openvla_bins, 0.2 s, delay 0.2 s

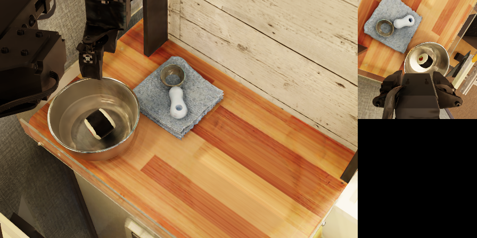R -96 -77 649, -5 74 67, -15 66 -74, 55. Camera 612, 0 -54 -84

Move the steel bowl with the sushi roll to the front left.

done
